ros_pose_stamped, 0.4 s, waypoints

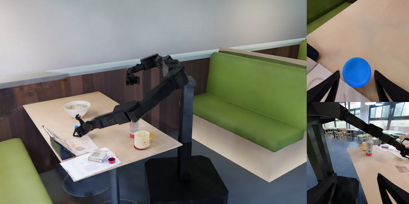R 374 -318 228, -16 99 -2, 99 16 0, 71. L 792 175 30, 70 -43 -57, -51 -86 2, 60. Base. Camera 479 1932 879, -11 -93 -34, -99 12 0
right_pose: {position: {x: 0.3740, y: -0.3177, z: 0.2277}, orientation: {x: -0.463, y: -0.545, z: -0.452, w: 0.534}}
right_gripper: {position: 0.0706}
left_pose: {position: {x: 0.7923, y: 0.1750, z: 0.0297}, orientation: {x: 0.855, y: -0.230, z: 0.446, w: 0.129}}
left_gripper: {position: 0.0598}
base: {forward: 0.0000, left: 0.0000, turn_left: 0.000}

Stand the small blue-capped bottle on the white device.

right_pose: {position: {x: 0.3738, y: -0.3176, z: 0.2277}, orientation: {x: -0.463, y: -0.545, z: -0.452, w: 0.534}}
right_gripper: {position: 0.0722}
left_pose: {position: {x: 0.7953, y: 0.1757, z: 0.0347}, orientation: {x: 0.852, y: -0.234, z: 0.450, w: 0.129}}
left_gripper: {position: 0.0111}
